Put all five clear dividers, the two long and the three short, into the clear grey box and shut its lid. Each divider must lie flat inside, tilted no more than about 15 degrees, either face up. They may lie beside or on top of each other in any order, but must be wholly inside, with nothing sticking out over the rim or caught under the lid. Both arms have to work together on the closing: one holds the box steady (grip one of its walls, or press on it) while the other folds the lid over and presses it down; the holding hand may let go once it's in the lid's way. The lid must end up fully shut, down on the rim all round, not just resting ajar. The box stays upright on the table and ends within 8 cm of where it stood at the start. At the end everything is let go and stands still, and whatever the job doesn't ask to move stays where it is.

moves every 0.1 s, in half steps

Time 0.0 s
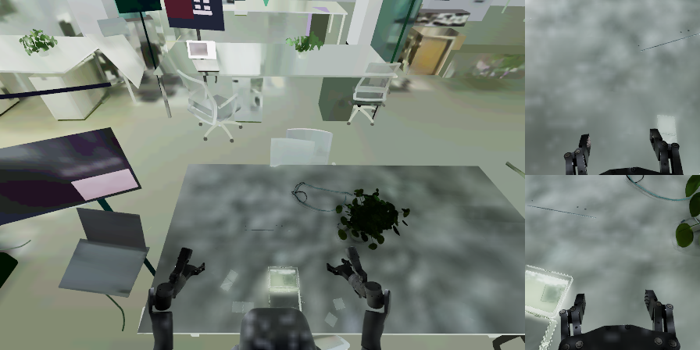C545 R588775385475559576595503530072e591765261 L427778387520558579597502475072e422764260

R499522478490492493490
R499544456481486485490
R500534468485490489494
R498536466485490491500
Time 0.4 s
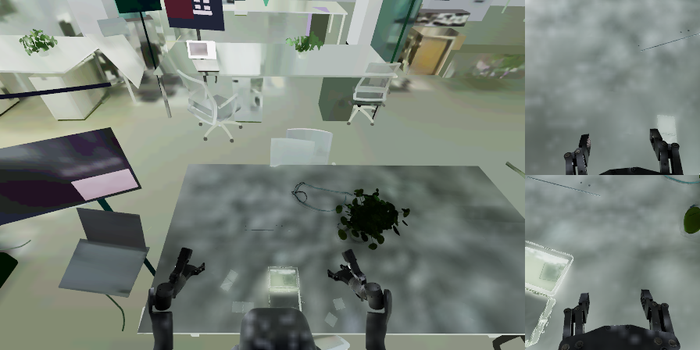C545 R588781379474568569593499536063e597762258 L427778387520558579597502475072e422764260

R497546456481484485500
R500542460483488487500
R500542460481488487500
R499550452477484485500
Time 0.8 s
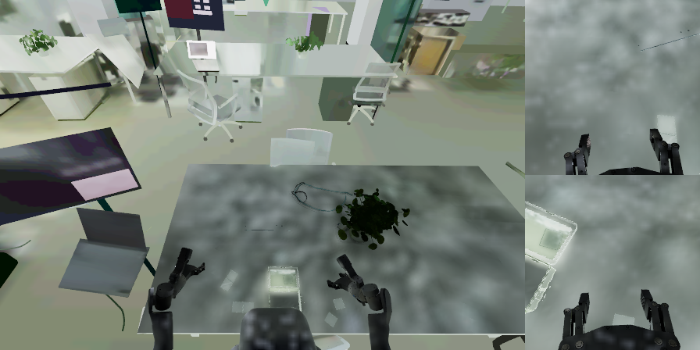C545 R588790371475579556589496546063e605758255 L427778387520558579597502475072e422764260

R500540462483488489500
R500542460483488487500
R499550450479484485500
R500540460481488489500
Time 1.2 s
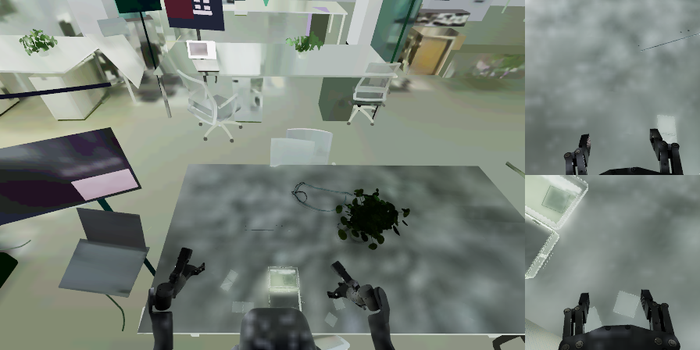C545 R587799362478587543584494555063e612752255 L427778387520558579597502475072e422764260

R502542460481488487500
R499548454479484483500
R500538462483488489500
R500538462483488489500
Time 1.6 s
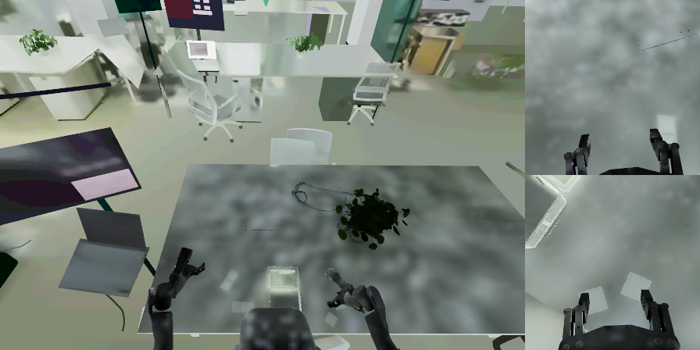C545 R587807354483594530578494563063e617748256 L427778387520558579597502475072e422764260

R501548454479484485500
R498538462483486489500
R500536466483488487500
R502538466481486485500
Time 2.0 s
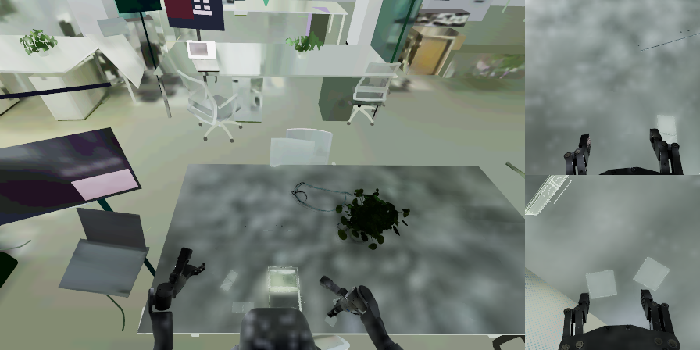C545 R587816345490598515571496571063e621744260 L427778387520558579597502475072e422764260

R500534470483488489500
R501530482487490491500
R501528486490492493500
R501524490492494494500
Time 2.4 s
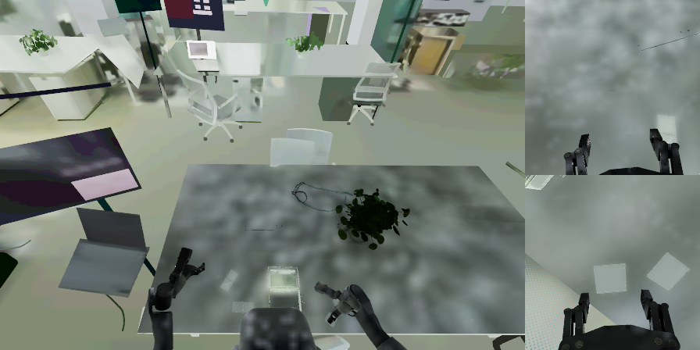C545 R587822341495600506566499576063e623743265 L427778387520558579597502475072e422764260

R502518494494496494500e509488523
R502514494496496494500e511486521
R506512496496496494500
R502514494496496496500
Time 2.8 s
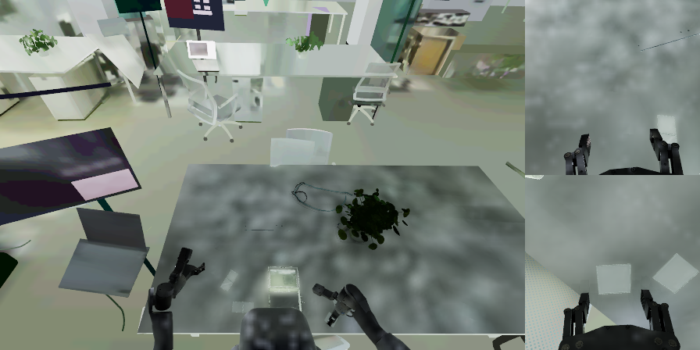C545 R587825340498600502563499577063e624741269 L427778387520558579597502475072e422764260

R502512496496498496500
R500512496496498498500
R500508498
hold
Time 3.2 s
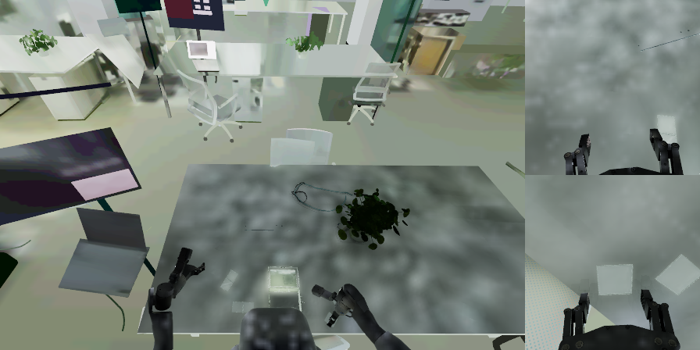C545 R588827339499600500563500578063e624741270 L427778387520558579597502475072e422764260

Re504494508
Re504494508
hold
hold
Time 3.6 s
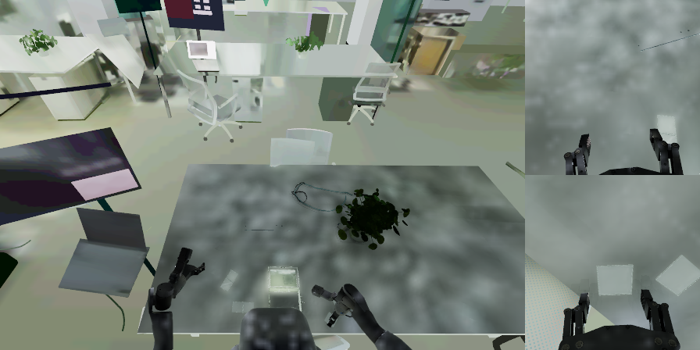C545 R588827339500600500562500578063e625741271 L427778387520558579597502475072e422764260

hold
hold
hold
hold
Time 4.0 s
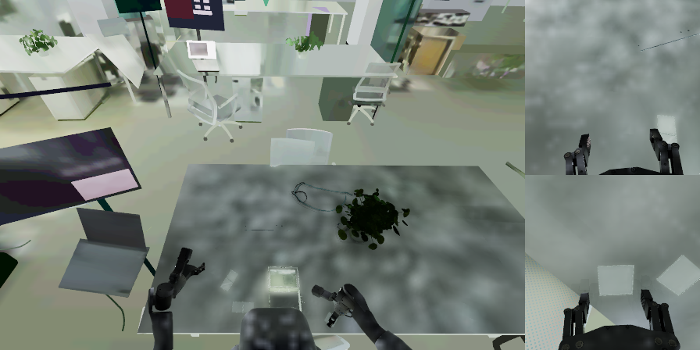C545 R587827339499600500562500578063e625741271 L427778387520558579597502475072e422764260

R500506502
R498510504
R496508502
R496508504
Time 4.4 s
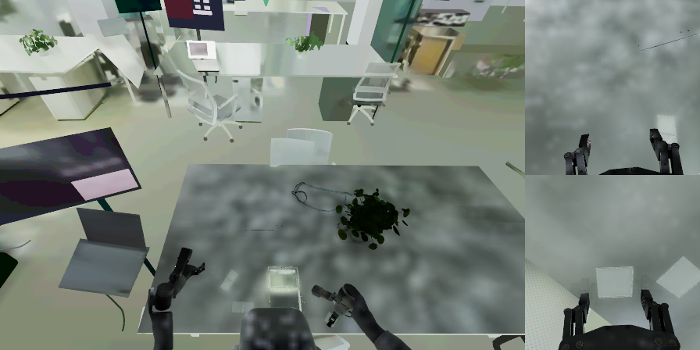C545 R588829339500600500563500578063e624741271 L427778387520558579597502475072e422764260

R498512504500502500500
R498510504
R496510504
R496512504
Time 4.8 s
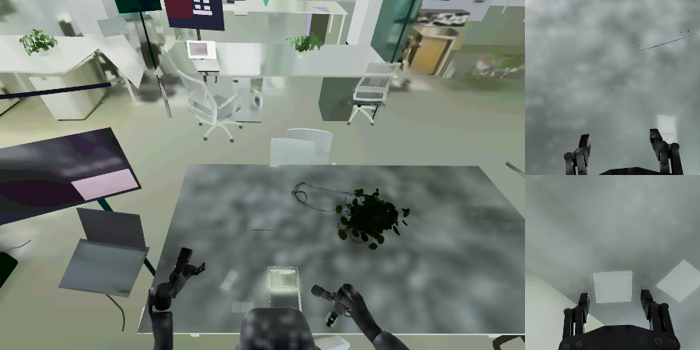C545 R588831340500600500564500577063e623743272 L427778387520558579597502475072e422764260

R496508502
R498508502
R498508502
R498510500
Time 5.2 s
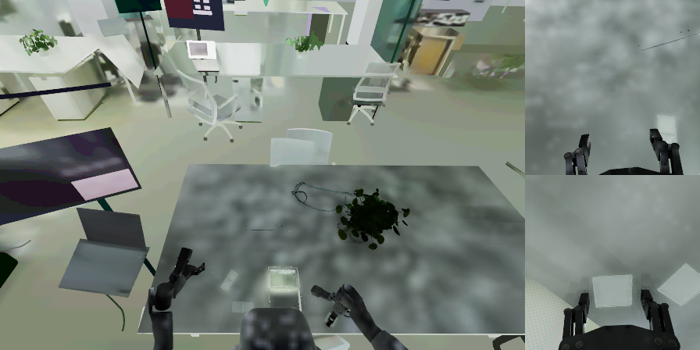C545 R588833341500600500564500577063e622744272 L427778387520558579597502475072e422764260

R498510500
R498512500
R496512498
R496512498
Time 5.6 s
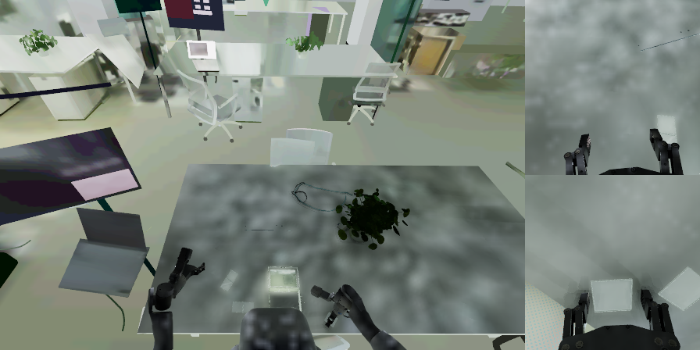C545 R588835341500600500564500577063e621745272 L427778387520558579597502475072e422764260

R498512498
R498512498
R500500500
R500500500
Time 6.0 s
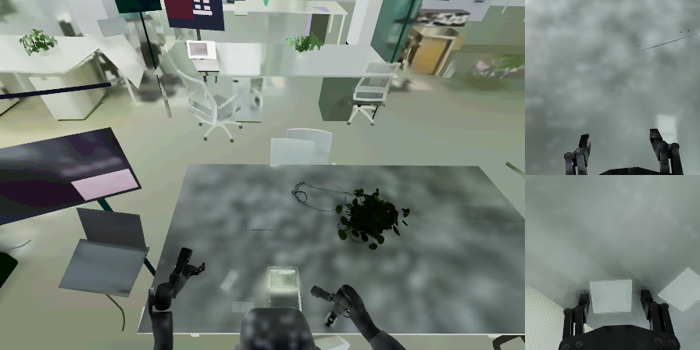C545 R588835341500600500564500577063e621745272 L427778387520558579597502475072e422764260

hold
hold
R498500500500500500477
R498500500500500500477
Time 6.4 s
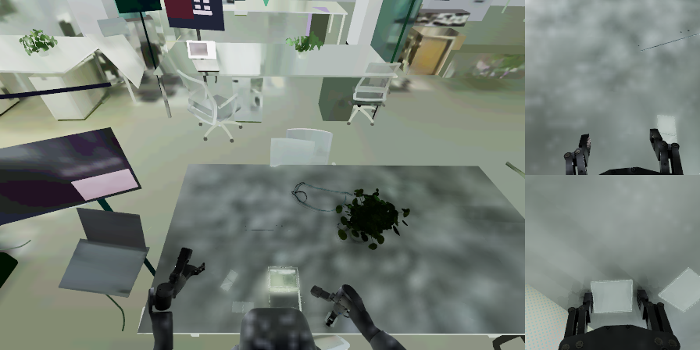C545 R588835341500600500564500577050e621745272 L427778387520558579597502475072e422764260

R498500500500500500486
R498500500500500500494
R498500500500500500494
R498500500500500500494
R484476505500494500504
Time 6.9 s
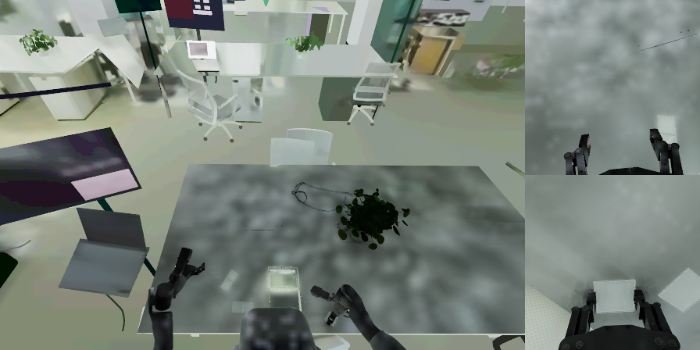C545 R587834341500600500563500578046e621744273 L427778387520558579597502475072e422764260

R473452510500488500500
R451440525502476500500
R436442532502468500500
R432452534502468500500
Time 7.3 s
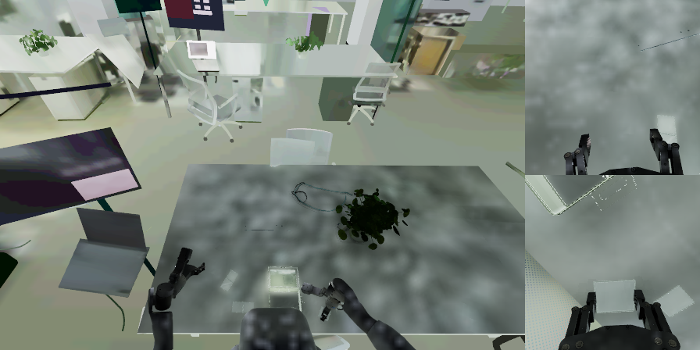C545 R576824344500600499549501587046e623741282 L427778387520558579597502475072e422764260

R440460532502472500500
R451470525502478502500e499474556
R447482527502478502500e491478559
R446490531502476498500
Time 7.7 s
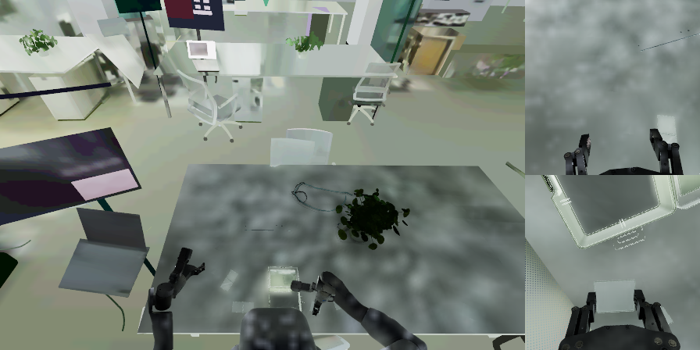C545 R565819349499600500533500594046e621737294 L427778387520558579597502475072e422764260

R443494525502478500500
R443496525502478500500
R443498523500478500500e471484560
R445498523500480500500e471478560
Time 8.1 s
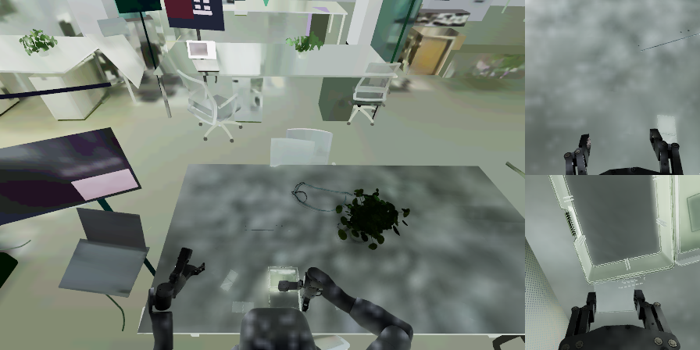C545 R553819353499600500518501598046e615737304 L427778387520558579597502475072e422764260

R475496521502488498500
R477496515500490500500
R475500511500490500500
R473500512500490500500e484482531
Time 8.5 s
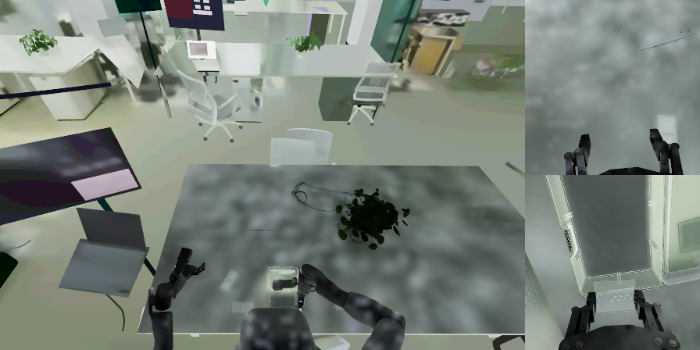C545 R547819356499600500510501599046e611735310 L427778387520558579597502475072e422764260

R478500507500490500500e488478531
R487496515502492498500
R486498509500494500500
R488500505
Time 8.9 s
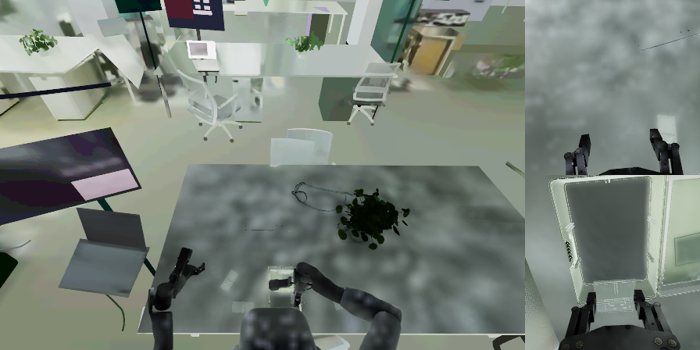C545 R544819358499600500505500600046e609732314 L427778387520558579597502475072e422764260

R488500505500496500500
R488500505500494500500e491480521
R488498505e493476522
R498496508
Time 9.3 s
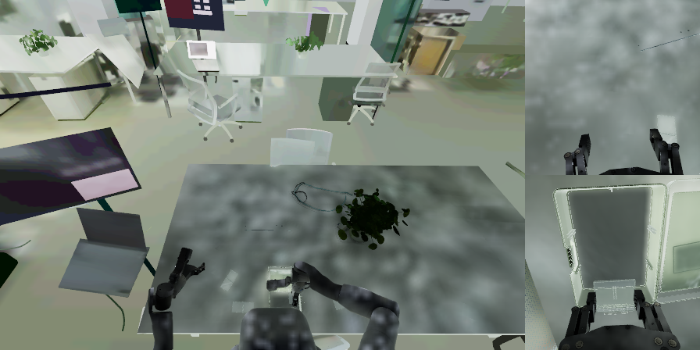C545 R541819358499600500502500600046e607730317 L427778387520558579597502475072e422764260

R500498504
hold
hold
R500514500
R500528502500498498500
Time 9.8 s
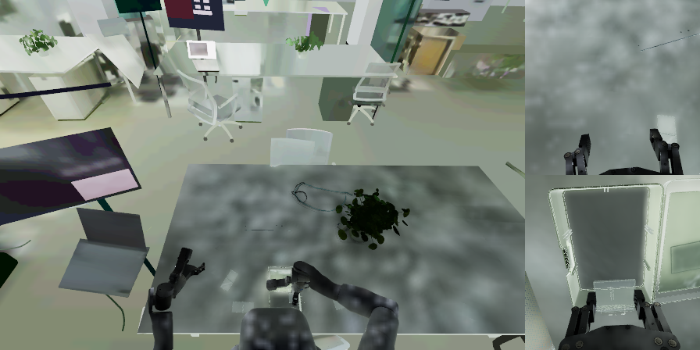C545 R542820359500600500502500600046e606731317 L427778387520558579597502475072e422764260

R498544498
R498550498
R502550494
R502544496
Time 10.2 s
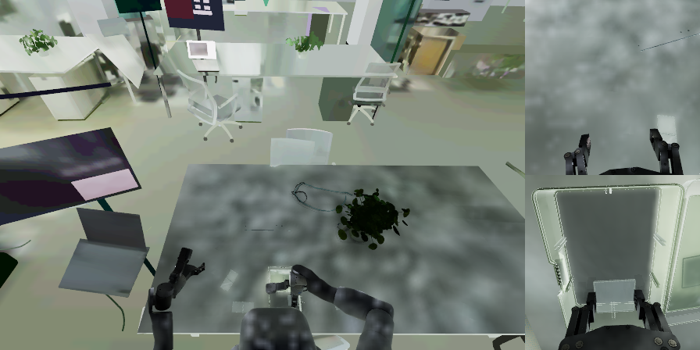C545 R542830359500600500501500600046e604735317 L427778387520558579597502475072e422764260

R500534498
R498524498
R498512498500500500514
R498504500500500500506
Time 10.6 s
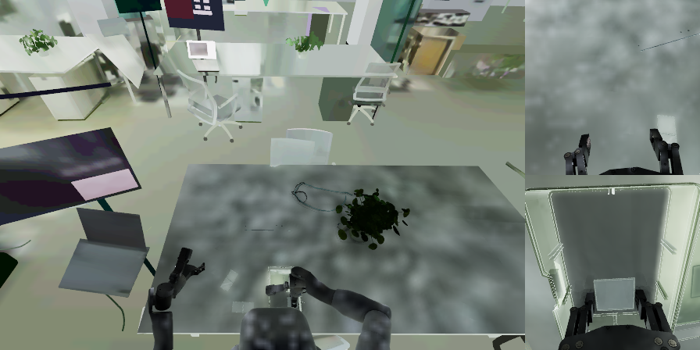C545 R541834358500600500501500600052e602737316 L427778387520558579597502475072e422764260

hold
hold
hold
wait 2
R500478500
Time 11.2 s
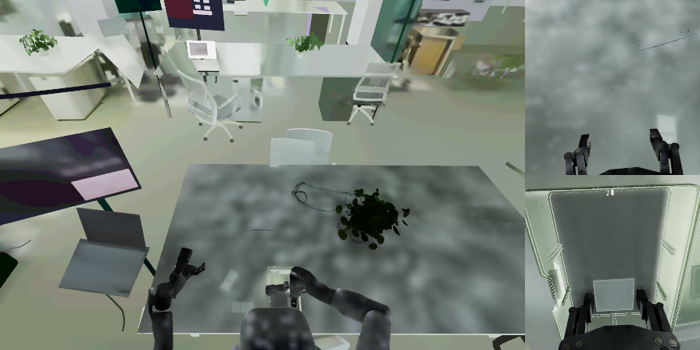C545 R541833358500600500501500600053e602736316 L427778387520558579597502475072e422764260

R500456500
R502432504
R502418502
R502448504
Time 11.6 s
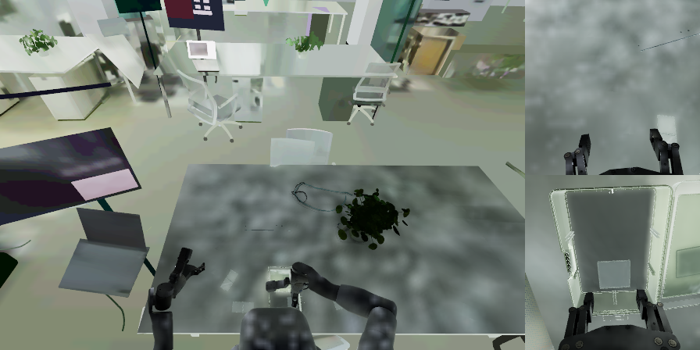C545 R541821358500600500501500600053e606731318 L427778387520558579597502475072e422764260

R500484504
hold
hold
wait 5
R530498500500498500510
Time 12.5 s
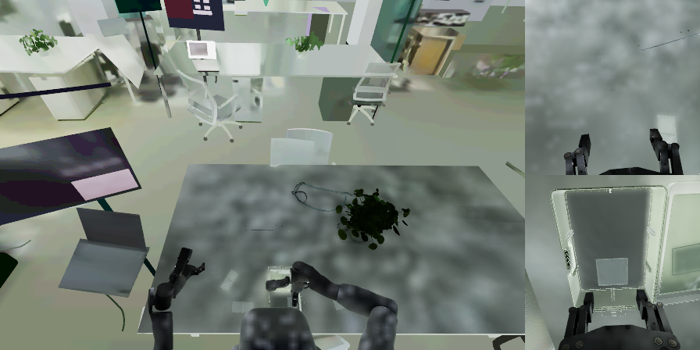C545 R542820358500600500501500600054e607730317 L427778387520558579597502475072e422764260

R560498501500494500510
R554498501500496500507
R550498499500496500500
R560498499500494500500
